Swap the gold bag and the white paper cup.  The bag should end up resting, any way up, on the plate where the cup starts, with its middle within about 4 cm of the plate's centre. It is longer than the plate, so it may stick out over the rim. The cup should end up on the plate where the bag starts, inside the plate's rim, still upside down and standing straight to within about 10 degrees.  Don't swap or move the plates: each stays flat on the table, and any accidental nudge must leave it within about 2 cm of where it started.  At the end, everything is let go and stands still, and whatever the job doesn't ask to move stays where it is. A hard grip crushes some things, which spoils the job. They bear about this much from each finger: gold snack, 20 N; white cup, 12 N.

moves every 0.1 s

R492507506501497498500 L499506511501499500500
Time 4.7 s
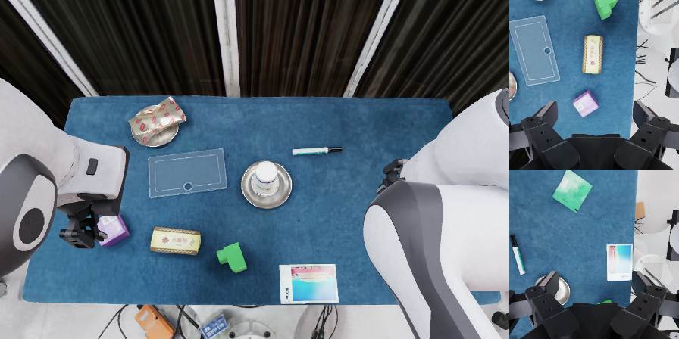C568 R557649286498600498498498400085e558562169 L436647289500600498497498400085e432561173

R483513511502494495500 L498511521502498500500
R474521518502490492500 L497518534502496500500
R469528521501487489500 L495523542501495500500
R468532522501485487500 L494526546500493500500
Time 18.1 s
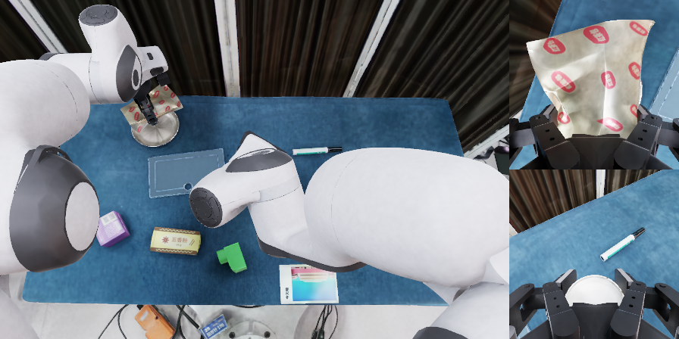C568 R513693337539571559583500445048e547564243 L427706375500600500544500410075e431585271

R512483499 L512485493
R523478498 L524481486
R534474496 L533479479500498500500
R543477492 L539482471500497500500
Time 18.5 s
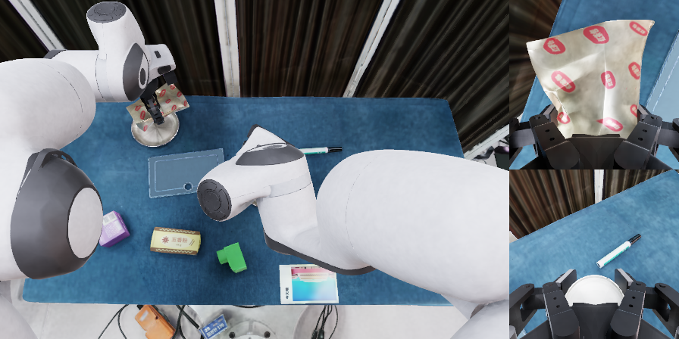C568 R517689338538571559583500445048e549562240 L434703374500600500543500410075e434584270

R548481488 L542487466500496500500
R549484487 L541491464500495500500
R549486487 L540493465501495500500
R548487488 L539494467502495500500
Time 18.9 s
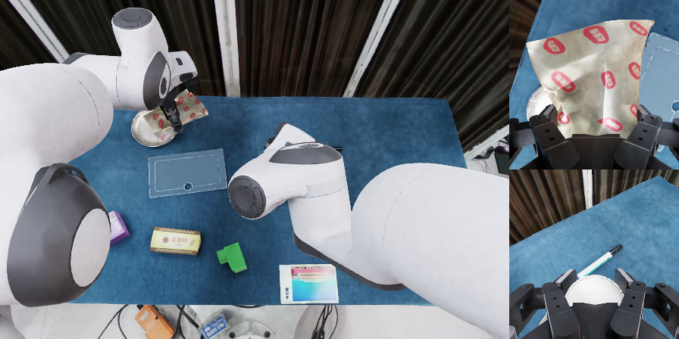C568 R531685337539572558583500444048e551559232 L447702366500600498545498411075e438579265

R548488488 L539495468502495500500
R548488488 L539495468503495500500
R547488488 L539495469503495500500
R547488488 L539495469503495500500
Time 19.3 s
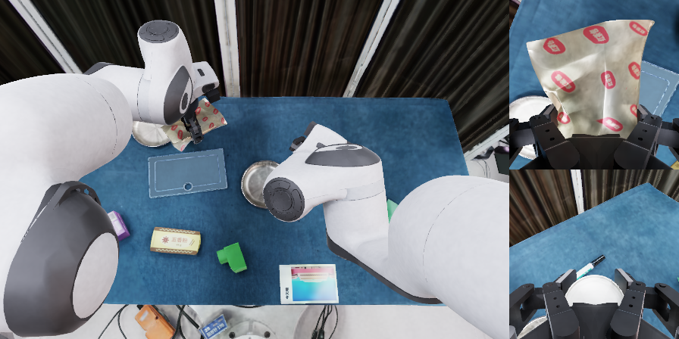C568 R543683336539572558583500444048e553557227 L458702359500600497547497412075e442576262

R546488488 L538494469503495500500
R546488488 L538494470503495500500
R545489488 L538494470503495500500
R544489489 L538495470503495501500
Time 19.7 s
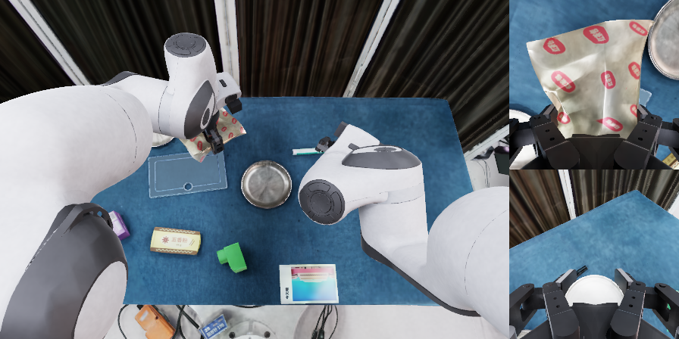C568 R556680334539571558583501444048e555556223 L470701352501600497550497413075e445573258

R542490489 L538495470503495501500
R529492490 L537495471503496501500
R517495491 L537495472504496501500
R506496492 L536495472504496501500
